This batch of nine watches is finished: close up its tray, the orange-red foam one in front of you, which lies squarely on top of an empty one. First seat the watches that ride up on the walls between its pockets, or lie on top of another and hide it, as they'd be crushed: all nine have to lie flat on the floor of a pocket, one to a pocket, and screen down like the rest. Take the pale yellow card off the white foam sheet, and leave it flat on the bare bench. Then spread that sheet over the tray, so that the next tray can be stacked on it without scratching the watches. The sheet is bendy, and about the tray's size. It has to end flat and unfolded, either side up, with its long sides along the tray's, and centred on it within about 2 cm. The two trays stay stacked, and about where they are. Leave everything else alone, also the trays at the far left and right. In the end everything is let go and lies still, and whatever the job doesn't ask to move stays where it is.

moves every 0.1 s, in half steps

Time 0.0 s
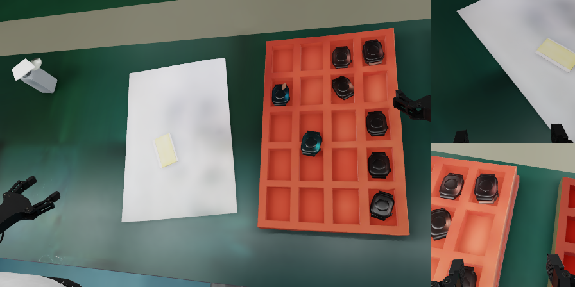C565 R542669323488561578599501515072e526657201 L349670292539559571587500452073e361640176

R494498504e502500502
R478494518502496502500e506500512
R454488537506488506500e512498524
R435484555508484508500e518496536
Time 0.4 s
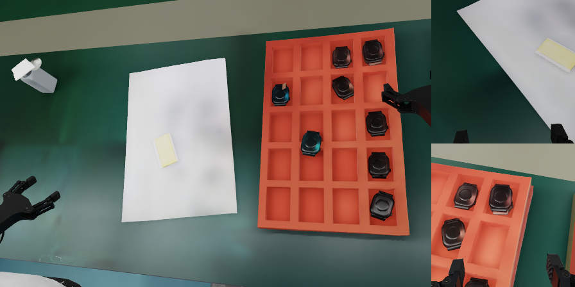C565 R536668328482559579598504520072e528656204 L349670292539559571587500452073e361640176

R417480565508482508500e521494546
R399476569508478510500e525490554
R387476571506476510500e529486562
R385480569504478508500e531480568
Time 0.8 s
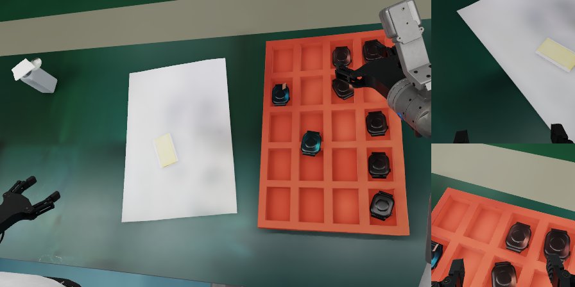C565 R514663342466553578593510535072e533654215 L349670292539559571587500452073e361640176

R385486563502478508500e533474570
R391498553496480506500e535468572
R405512545492484502500e537460572
R423524539490488498500e537454570
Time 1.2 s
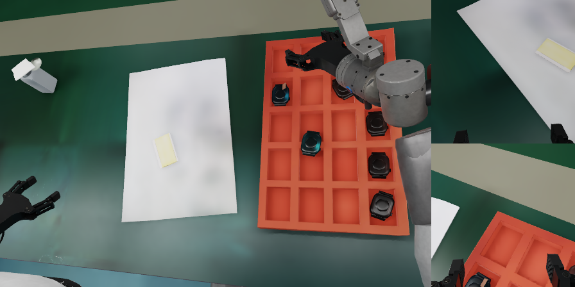C565 R493664352453553571588517545072e540648229 L349670292539559571587500452073e361640176

R450538533486492494500e537448566
R478548530482498490500e535444562
R510556526480506486500e535440556
R538562522480512484500e533438550
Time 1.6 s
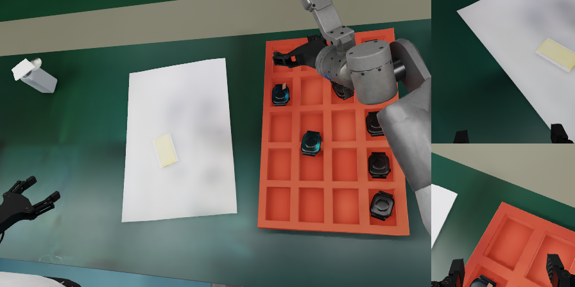C565 R489675357457565563589518542072e547637240 L349670292539559571587500452073e361640176

R566562519480516480500e531438542
R588558517480520478500e528440536
R604550515482522480500e526442530
R614540511484524480500e524446522
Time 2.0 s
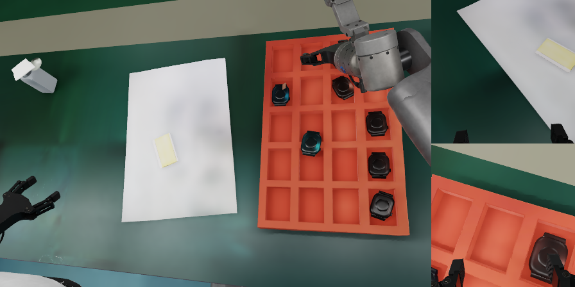C565 R506687359475578557596511526072e552625247 L349670292539559571587500452073e361640176

R618530506486526480500e522450516
R608520503488524482500e518458512
R594514501492520486500e514466508
R572508499494514490500e510476504
